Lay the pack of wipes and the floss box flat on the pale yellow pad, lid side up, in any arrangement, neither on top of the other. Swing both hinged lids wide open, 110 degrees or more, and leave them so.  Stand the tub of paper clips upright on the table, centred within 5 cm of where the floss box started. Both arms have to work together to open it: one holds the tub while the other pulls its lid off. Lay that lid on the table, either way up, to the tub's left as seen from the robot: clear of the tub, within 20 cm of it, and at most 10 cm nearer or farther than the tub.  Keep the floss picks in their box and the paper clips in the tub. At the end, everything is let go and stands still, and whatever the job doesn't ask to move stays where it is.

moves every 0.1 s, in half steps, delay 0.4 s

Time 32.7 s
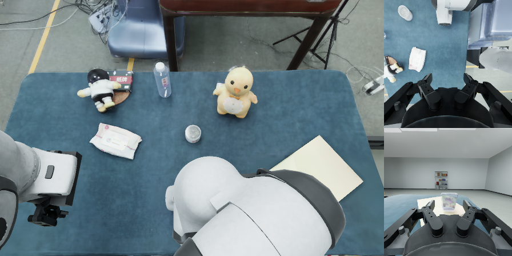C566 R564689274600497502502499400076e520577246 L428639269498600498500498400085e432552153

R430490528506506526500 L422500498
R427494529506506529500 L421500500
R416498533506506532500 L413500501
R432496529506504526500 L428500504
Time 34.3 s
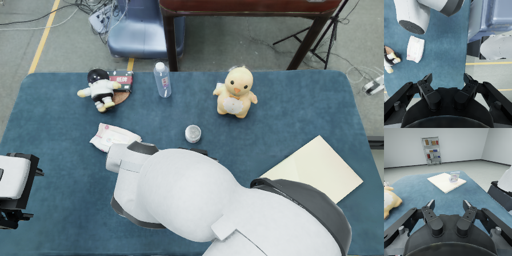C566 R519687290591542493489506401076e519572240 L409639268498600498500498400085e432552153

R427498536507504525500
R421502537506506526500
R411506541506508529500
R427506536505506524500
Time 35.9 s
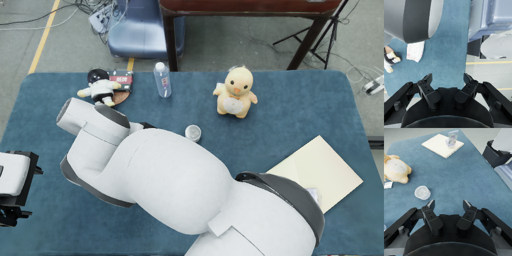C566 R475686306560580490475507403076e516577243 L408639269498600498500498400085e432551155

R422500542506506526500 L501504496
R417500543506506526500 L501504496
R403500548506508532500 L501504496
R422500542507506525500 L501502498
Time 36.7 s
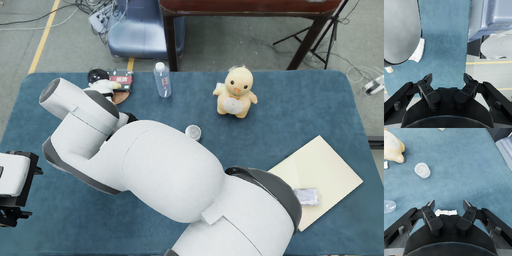C566 R454686315539592491469504405076e513584246 L408639269498600498500498400085e432551155

R426500540508506523500
R434498536506506522500
R439496533506506519500
R445494532505506516500
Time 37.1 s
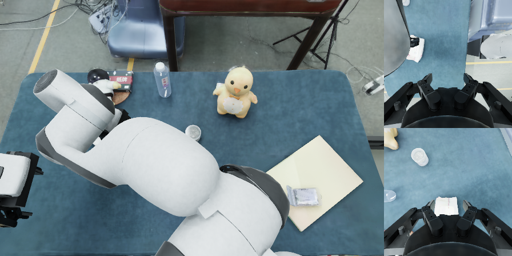C566 R443687319528596492466502406076e511588248 L408639269498600498500498400085e432551155

R452494529505506516500
R456496527505504514500
R462496525505504514500
R465496524505504511500
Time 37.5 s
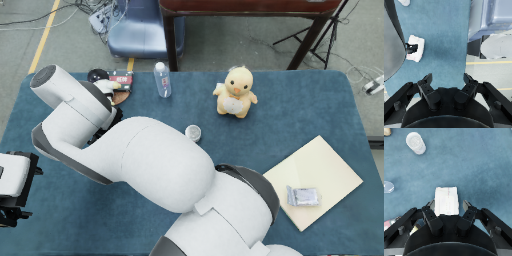C566 R435687322520598493465500406076e510592249 L408639269498600498500498400085e432551154

R466494523505504511500
R466494523505504511500
R470494520505504511500
R476494520503504510500
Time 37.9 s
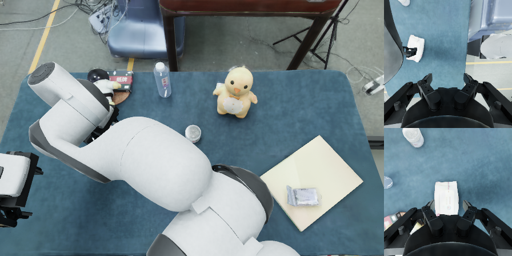C566 R431687324516599494464500407076e508595250 L408639269498600498500498400085e432551154

R480494518504504508500
R484492515504504508500
R485492514504502505500
R487492515504502505500
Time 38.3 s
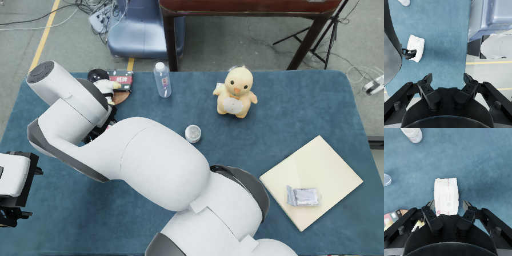C566 R428687325513599494463499407076e508597250 L408639269498600498500498400085e432551154

R489494512504502505500
R491496509
R495500504
hold
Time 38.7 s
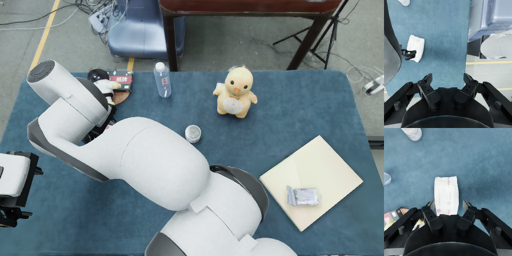C566 R427687325512599494463499407076e508597250 L408639269498600498500498400085e432551154

hold
hold
hold
hold
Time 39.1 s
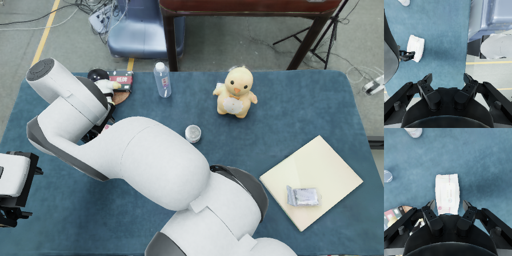C566 R426686327510599496463500407076e508598250 L408639269498600498500498400085e432551154

hold
R502530501500498500500
R502554504
R502570504498494499500
R506574505
R508564506
R509548509
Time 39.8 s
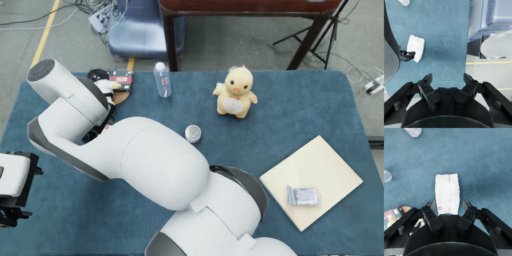C566 R426688327509599496462500407076e507599251 L408639269498600498500498400085e432551154

R509534509504494498500
R507524510504494498500
R509514509504494498500
R510514507504494498500
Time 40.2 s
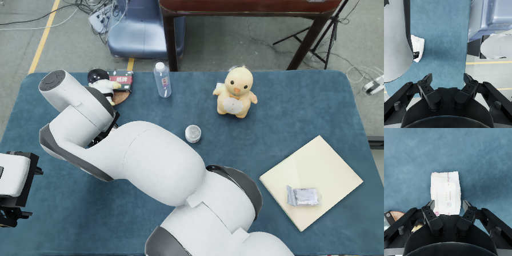C566 R426698326509599494462498407076e507603252 L408639269498600498500498400085e432551154

R510516507504494498500
R511518505502494497500
R512522504502494497500
R512518504504494495500
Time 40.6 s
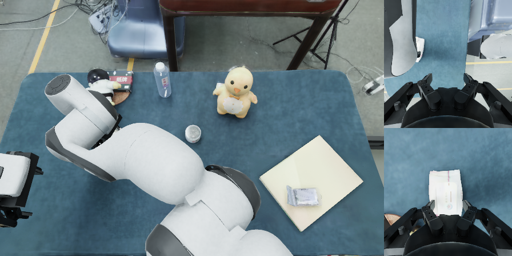C566 R426703326508599494462498408076e506605253 L408639269498600498500498400085e432551154

R511512505504494495500
R511504505504494495500
R510500507505494496500
R508498506505494496500
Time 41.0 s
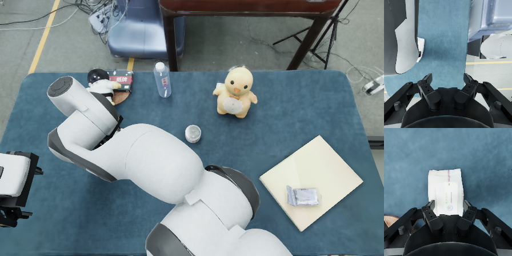C566 R426705326508599494462497408076e506606253 L409639269498600498500498400085e432551154

R508498506505494496500
R509498504504494495500
R508498503502494497500
R506498502502494497500
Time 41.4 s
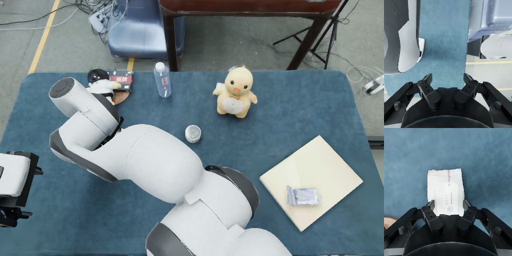C566 R426706326508599494462497408076e506607253 L409639269498600498500498400085e432551154

R506496502
R504496501
R504496498
R504496498
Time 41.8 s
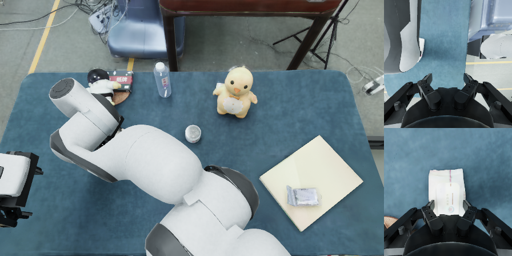C566 R427706327509599495463499407076e506607253 L409639269498600498500498400085e432551154

R504496498
R504498498
R502498497
R502500497
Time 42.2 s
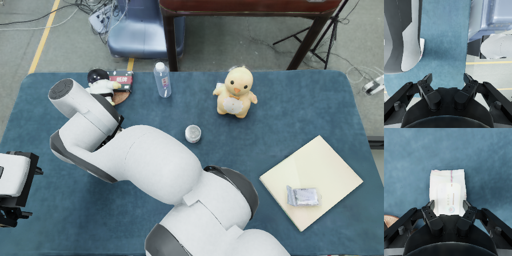C566 R427706327510599496465500406076e506607253 L409639269498600498500498400085e432551154

R502500497
hold
hold
hold
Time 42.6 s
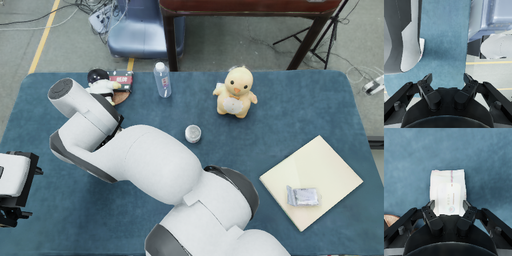C566 R427706327510599496465500406076e506606253 L409639269498600498500498400085e432551154

hold
R500500500500502500460
R500500500500502500460
R500500500500502500460
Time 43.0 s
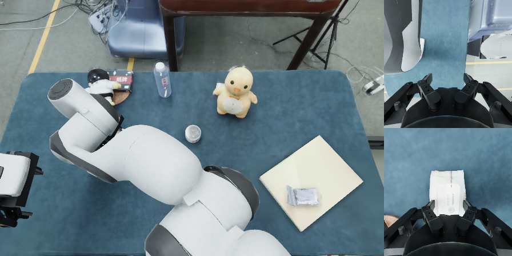C566 R427706327510599496465500406076e506606252 L409639269498600498500498400085e432551154

R500502500500502500460
R501504498499502502460
R500504500499502502460
R500504500499502502460
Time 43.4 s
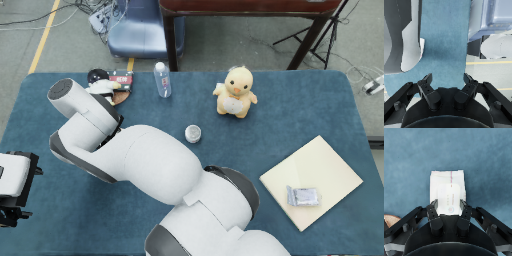C566 R427706327510599496465500406058e506606252 L409639269498600498500498400085e432551154

hold
hold
hold
hold
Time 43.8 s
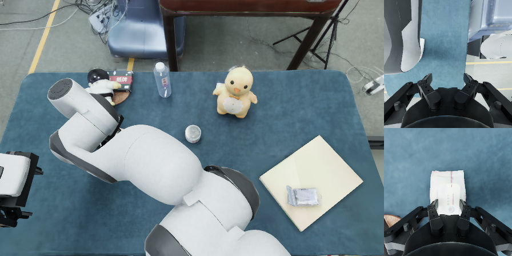C566 R427705327510599496465500406057e506606252 L409639269498600498500498400085e432551154

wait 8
R502474497
R507444497
R511420495
R517396493
R525380489
R527388483
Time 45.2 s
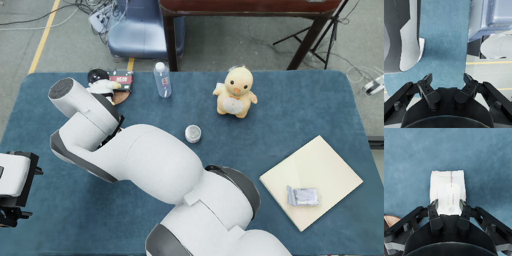C566 R428705327510599496464500407057e507605253 L409639269498600498500498400085e432551154

R551408478493500500490
R570430475489502502490
R583446474488504503490
R594458477488504506490
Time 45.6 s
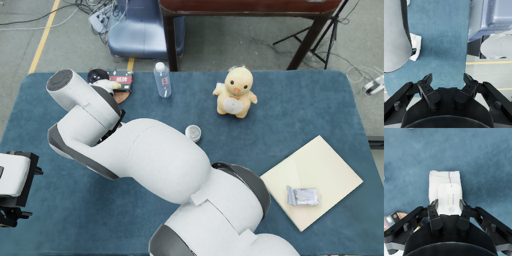C566 R430696329509600497463501407057e509598252 L409639269498600498500498400085e432551154

R595462478490504507490
R595464478490504507490
R572464476493502507490
R568464478493500507490
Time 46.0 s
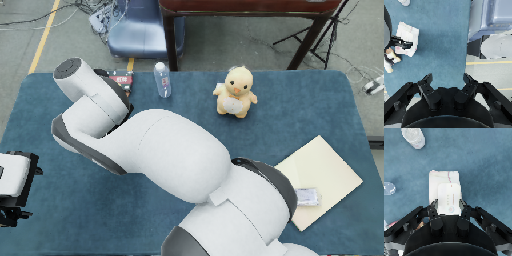C566 R440688328509599494459498409057e516588251 L409639269498600498500498400085e432551154

R568464478494500508490
R574464480493502510490
R562464483494500508490
R568462485493500510490
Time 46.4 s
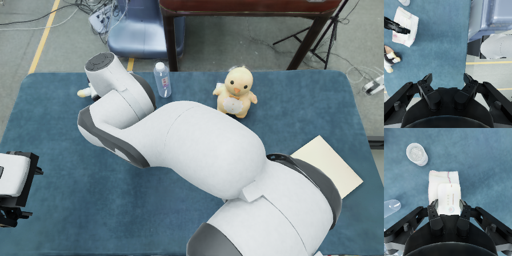C566 R455687327506599489454493412057e525579250 L409639269498600498500498400085e432551154

R569462486493502510490
R575462485493502510490
R561464487496500509490
R563464489496500509490
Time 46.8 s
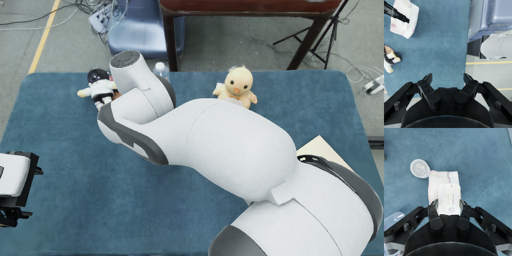C566 R468687325504599485450489414057e531573248 L409639269498600498500498400085e432551154

R564464487495502511490
R571464487495502511490
R560466492496500509490
R564464494496502509490 L518514513500498493500
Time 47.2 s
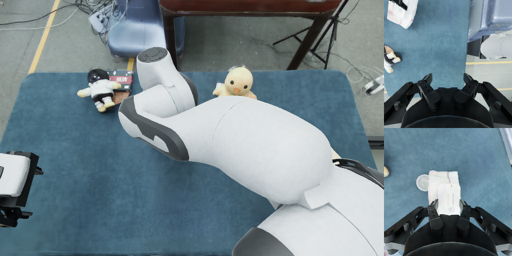C566 R480685324501598481447484417057e537569246 L409639269498600498500498400085e432551154

R566464494496502509490 L537528527503496485500
R572464493496502509490 L552542540505494479500
R561464495496500509490 L547544541503496482500
R564464494496500509490 L548552542503494482500
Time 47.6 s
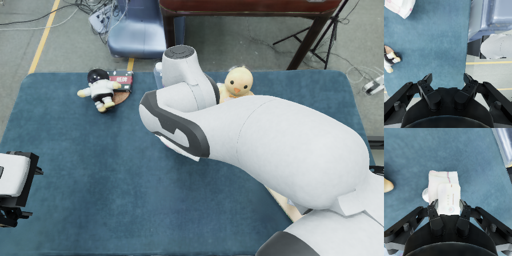C566 R492685323497597477444480420057e543565244 L409639269498600498500498400085e432551155

R566462494496502509490 L551556542502494480500
R573462491493502510490 L556558548505492476500
R560462492494500508490 L546550539504494481500
R563462491493500510490 L546552539504494481500
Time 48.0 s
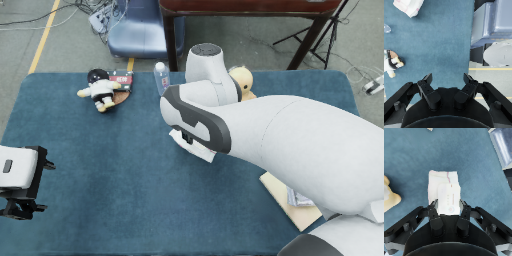C566 R505684322493597475441476423057e547562242 L415642273507600500503500400085e431549159

R566460491493500510490 L549554538505494479500
R571460490492502511490 L555556543508494476500
R559460494493500510490 L544550535506498482500
R562460493493500510490 L544552535506498482500
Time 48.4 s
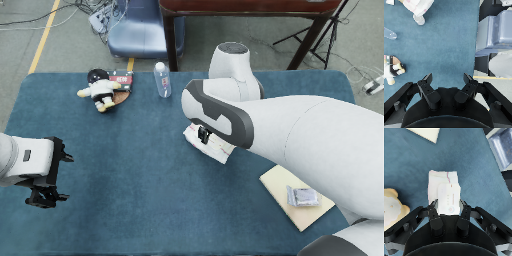C566 R517683322490596473438473427057e551561240 L423649280518598502507501400085e428547166

R564460494495502511490 L546554536507498480500
R569460493493502513490 L551554542506496478500
R555462496495500511490 L541550535506498482500
R561462495495500511490 L540552537505498484500
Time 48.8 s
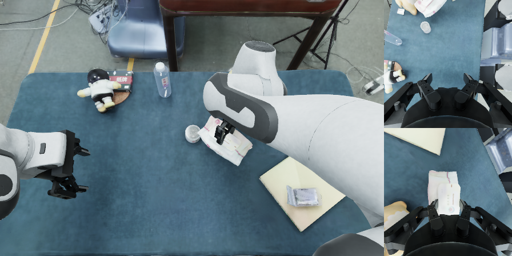C566 R530682321487595470435469430057e555560238 L431654286528596505512502401085e426545174

R562460496495500511490 L544550542507498483500
R568460498492502511490 L548552550508496479500
R554460500495500511490 L538546543506498485500
R558460502493502513490 L539550545506498485500
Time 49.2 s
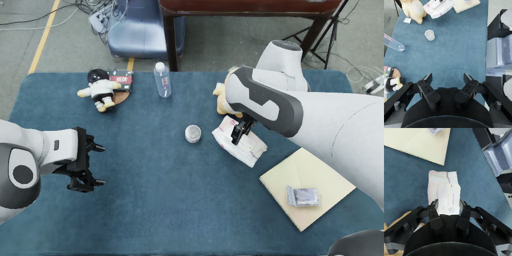C566 R542681320483593468433465434057e559559238 L439661291539592508516502401085e425544183

R561458505493502513490 L541550549506498485500
R568458505493502513490 L547552554509496481500
R556460511496500512490 L536548546507498487500
R559464511496500512490 L535552547507498487500
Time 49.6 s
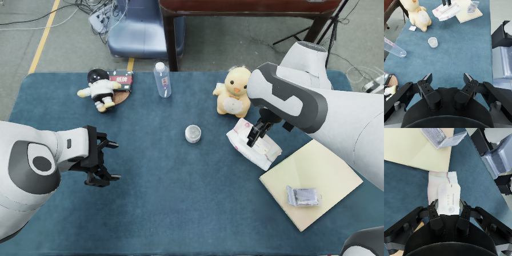C566 R554681317480592465431462439057e562559237 L448666296549586512520503402085e426544192

R561466507495500514490 L538552550505496486500
R568468505495502514490 L546554553507496483500
R555470510496500512490 L538548543505498486500
R560474509497500510490 L543550543506500485500
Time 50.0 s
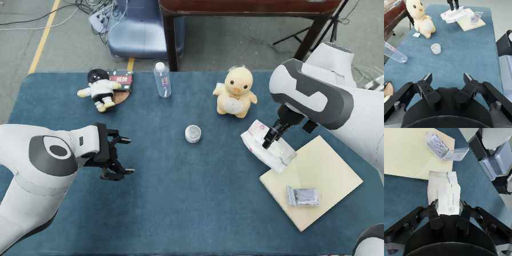C566 R566680315477590464429459443057e566559236 L456672302558580516523503403085e429546203

R563478509499500509490 L546550546506498482500
R571480505500500510490 L552552550507498480500
R559480508500498510490 L542548541506498485500
R564482504499498509490 L541550542506498485500
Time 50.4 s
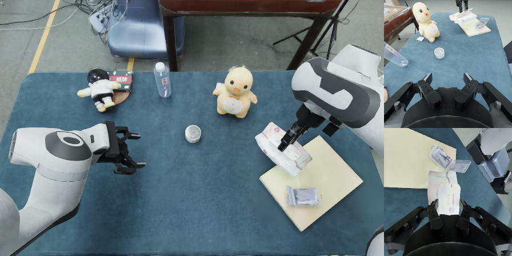C566 R578678312473589463427456447057e569559235 L462678308565573521528503404085e433548214

R566482501500500507490 L544550545507498483500
R574484497500500507490 L549552548507496480500
R563482501500498507490 L538546543506498485500
R568484498500498507490 L538550543506498485500
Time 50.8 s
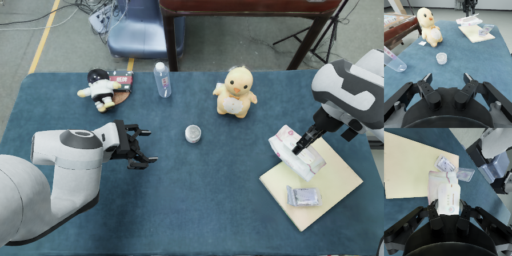C566 R589678309471589464426455450057e572559235 L470684314571566524531502405085e436553224

R571484495500498507490 L540552547509496481500
R580486492501498506490 L547552551510496480500
R566484498499496504490 L537548541507498483500
R568494498499498504490 L520536530506500492500
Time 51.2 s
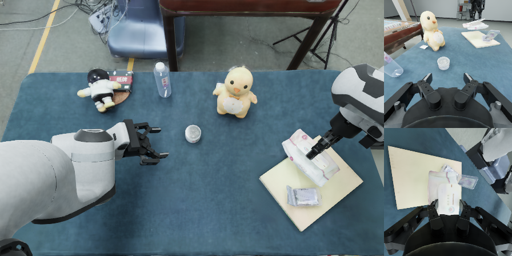C566 R599679305469588465424455454057e575559234 L478689319577558528534500406085e439558233

R571504497499498504490 L504522518
R559504504 L495508511
R551524508499494504490 L492500504
R542538513500492503490 L493498503
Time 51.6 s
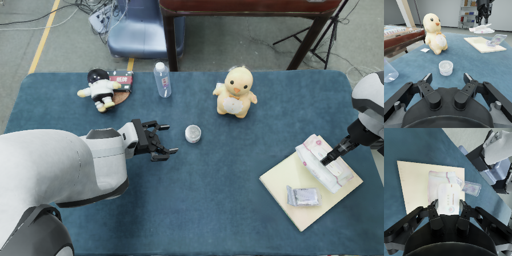C566 R610679300467588467422454457057e578560233 L485695325581549531537498407085e441565241

R528550523500490503490 L493500500
R519554529502490501490 L496500499
R512548531502490501490
R511532533502490501490
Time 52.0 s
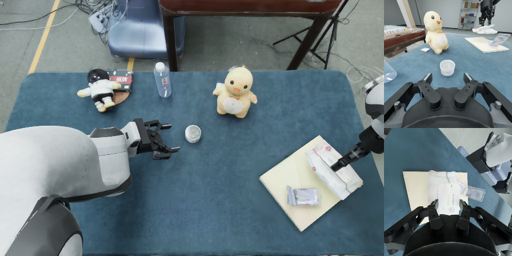C566 R618683296465588467421453460057e582562234 L486697327582548532537498407085e442567244

R511520533503490502490
R510512534503490502490
R509508536503490502490
R509506536503490502490
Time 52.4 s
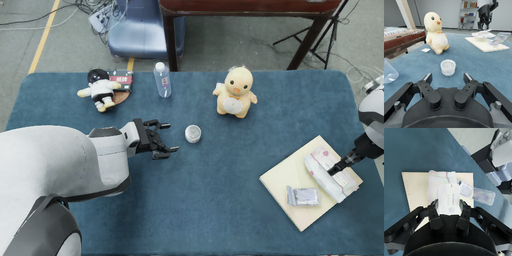C566 R619692295465587467421453460057e584565237 L485697327582548532537500407085e442567244

R509508536503490502490
R507504535503490502490
R507504535503490502490
R507504535505490504490
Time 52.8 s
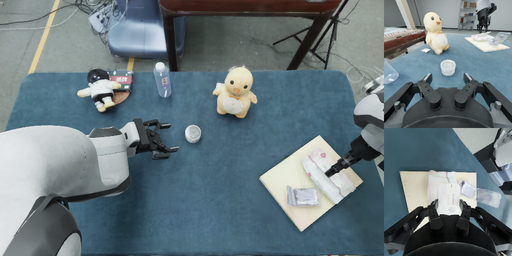C566 R620697294465587466421453460057e585567239 L486697327582548532537500407085e442567244

R506500536505490504490
R506496536505490504490
R506492536503492502490
R506492536503492502490
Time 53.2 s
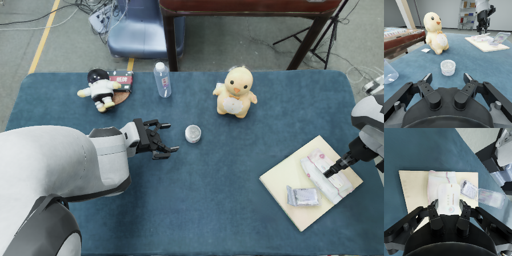C566 R620699294465587466421453460057e586568240 L486697327582548532537500407085e442567244

R506492536503492502490
R506492536503492502490
R505490534503492502490
R503490527503494502490
R500490517
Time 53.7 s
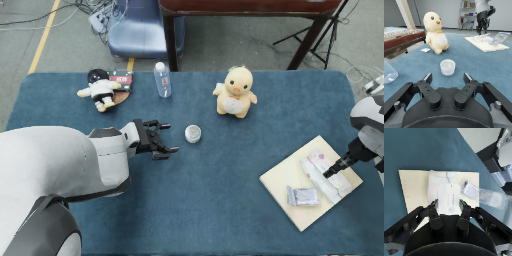C566 R620700294465587466422453459057e586569240 L485697327582548532537500407085e442567244

R499490509
R499492502
R500496497
R501498496
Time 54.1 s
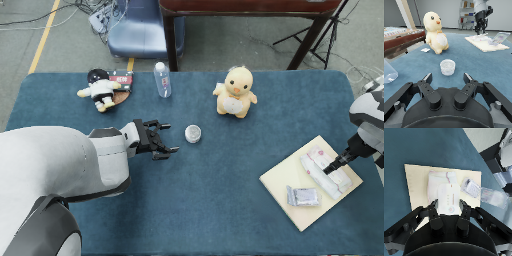C566 R621700298466588466423453456057e586570242 L485697327582548532537500407085e442567244

R502498494
R502498494
R499498494
R498498496
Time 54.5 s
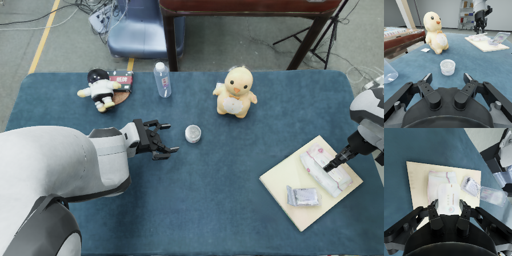C566 R621699299465588466424453455057e586571242 L485697327582548532537500407085e442567244

R498498496
R497498498
R497498498500500500514
R497498498500500500509
R497498498500500500509
R497498498500500500505
